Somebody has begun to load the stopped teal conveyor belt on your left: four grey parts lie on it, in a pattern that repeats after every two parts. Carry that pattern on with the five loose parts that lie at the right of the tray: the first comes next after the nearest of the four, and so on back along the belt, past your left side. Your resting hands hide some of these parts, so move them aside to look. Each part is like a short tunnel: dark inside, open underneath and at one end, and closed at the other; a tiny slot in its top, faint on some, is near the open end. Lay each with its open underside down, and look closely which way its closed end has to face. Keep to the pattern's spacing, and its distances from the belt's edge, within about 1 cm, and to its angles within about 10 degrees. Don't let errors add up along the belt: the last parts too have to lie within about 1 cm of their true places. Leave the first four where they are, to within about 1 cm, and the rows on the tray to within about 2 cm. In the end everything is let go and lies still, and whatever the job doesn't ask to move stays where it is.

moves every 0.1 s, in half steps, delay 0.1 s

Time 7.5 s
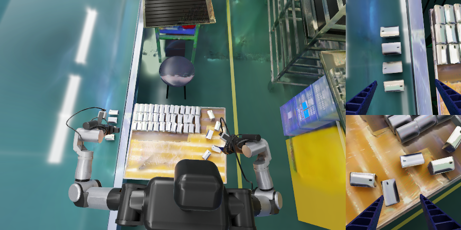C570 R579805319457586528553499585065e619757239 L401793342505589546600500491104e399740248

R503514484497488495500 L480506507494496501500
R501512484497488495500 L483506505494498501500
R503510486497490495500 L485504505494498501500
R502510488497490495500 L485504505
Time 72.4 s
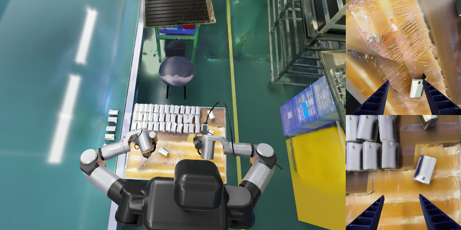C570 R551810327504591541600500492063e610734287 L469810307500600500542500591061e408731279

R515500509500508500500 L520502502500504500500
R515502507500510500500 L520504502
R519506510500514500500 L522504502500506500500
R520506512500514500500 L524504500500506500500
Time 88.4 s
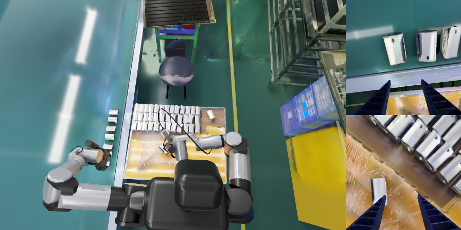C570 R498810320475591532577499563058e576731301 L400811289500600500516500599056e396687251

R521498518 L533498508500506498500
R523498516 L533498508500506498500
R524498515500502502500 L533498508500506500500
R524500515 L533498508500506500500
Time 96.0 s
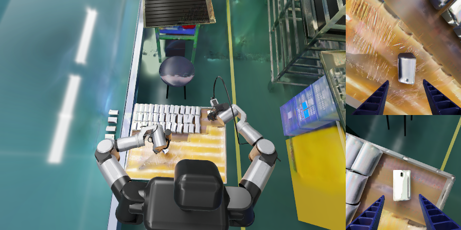C570 R572814371486591538593500536062e608727292 L486813312500600500571500570062e423736291

hold
hold
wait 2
R495510503 L502514498
R495522507 L500526498500502500500
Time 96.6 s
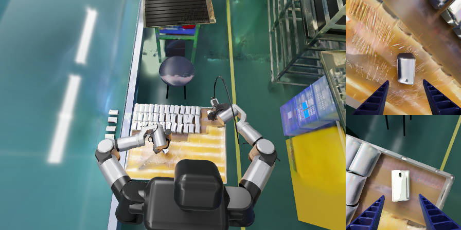C570 R572815371486591538594500535062e607728292 L486814312500600500572500570062e424736292

R496528509 L496532497500504502500
R501526506 L496526497
R499524506 L498526498
R499528508 L498530498
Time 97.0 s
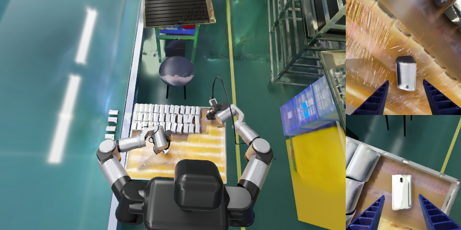C570 R570819373486591538593500536062e604730293 L486819312500600501573500568062e424738291

R499526508 L498528498
R499524506500502500487 L498524498500500500487
R499522506500502500487 L500524500500500500487
R502516502498500500470 L498516498498500500471
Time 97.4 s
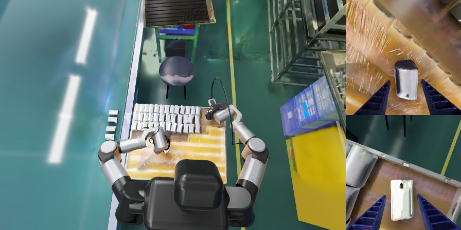C570 R570824375486591538594500535054e600733294 L486824312500600501573500568054e425740290

R504506501500502500477 L498506498498500500477
R502502500500502500487 L498502498500500500488
R500502498500500500493 L498504500500498500494
R502490498500500500493 L498492500500498500494
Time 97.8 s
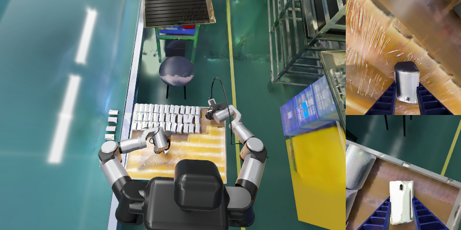C570 R570825376486591538594500535034e599733294 L486825312500600500574500568034e425741290

R502478498500500500493 L498478500500498500494
R502470500 L500470500500500500504
R498472502 L501470504
R500472502 L499470504
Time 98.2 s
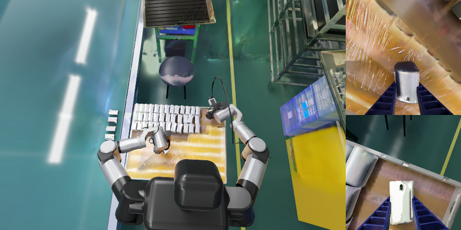C570 R570820375486591538594500535034e601731294 L486821311500600499573500568034e425739290

R502470500 L497470504
R500468502 L500468502e498494502
R500468502 L500468502
R500468500 L502468500
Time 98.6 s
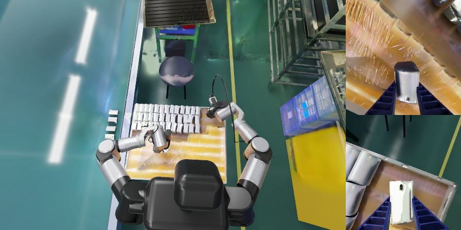C570 R570815375486591538594500535034e603728294 L486816311500600500573500568034e424737291

R500468500 L500470502
R498476500 L499476504
R500488502 L497488504
Re498508498 L498494502
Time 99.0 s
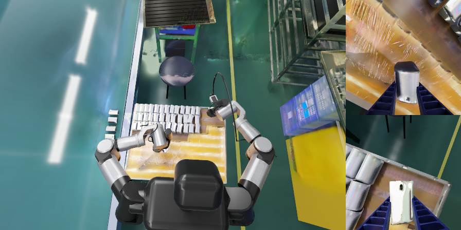C570 R570810375486591538594500535034e604726294 L486811311500600500573500568034e423736292

Re498510498 L500496502
L500498502
hold
hold
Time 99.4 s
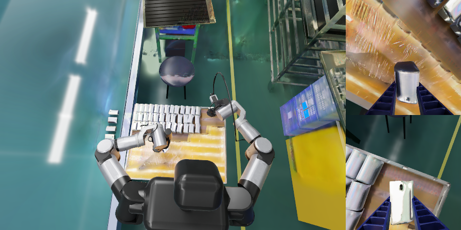C570 R570810375486591538594500535034e604727294 L486811311500600500573500568034e423735291

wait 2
R492502490500496500490 L488498498500498500500
R483502483500494500490 L478498496500496500500
R477500480500492500504 L473502491500494500500
R479500480500492500500 L476502489500494500500
R480500478498492500500 L474502489500494500500
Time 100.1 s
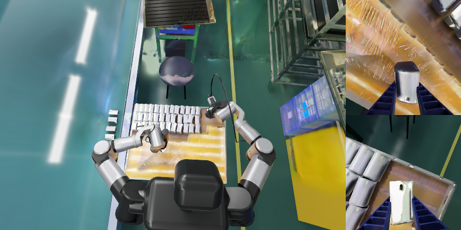C570 R566810373484591538592500539034e605727293 L482810311500600500571500570034e420734290

R480502478498492500490 L476502489
R480500478500492500504 L476502489500494500500
R480500478500492500500 L476502489500494500500
R486500485500494500500 L481502492
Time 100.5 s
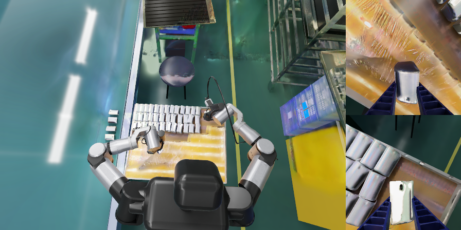C570 R562810368482591536590500544034e607727292 L476810309499600501568500573034e415733286

R486502485500494500490 L481502492498496498500
R485502483500494500504 L479500492
R477502480500492500500 L474502489500496500500
R479500480500492500500 L476502487500494500500
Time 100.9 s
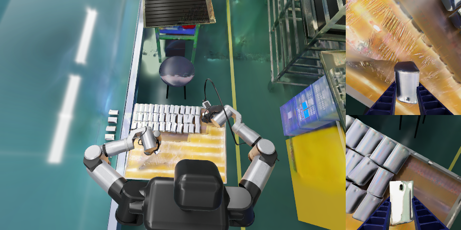C570 R557810365480591536587500549034e608727292 L471810307500600501566500575034e411730283

R480500478500492500500 L474502487498494500500
R480500478500492498500 L476502489498494500500
R480502478500492500490 L476502489500494500500
R480502478500492500490 L476502487
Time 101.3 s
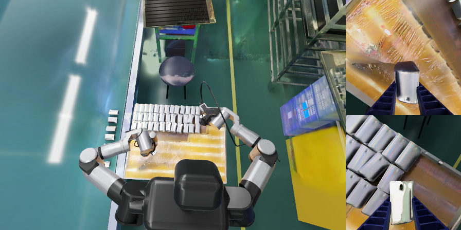C570 R554810361478591535585500553034e608727291 L467810306500600500563500578034e407728279

R486500485500494500504 L481502490500496500500
R484500485500494500500 L481500492
R483500483500492500500 L479500490500496500500
R480500478498492500500 L476502487498494500500
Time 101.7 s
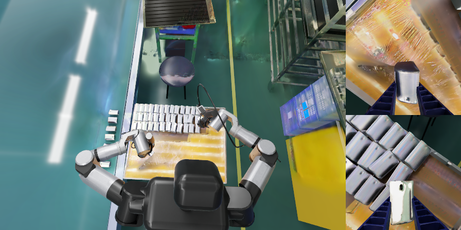C570 R550810358476591534582500558034e608727291 L462810304499600501561500579034e404726276

R480502478498492500500 L476502487498494498500
R477500480500492500500e499512496 L474502489500494500500
R475500479500492500500e499514496 L474502487
R476500477500492500500 L476502487500496500500
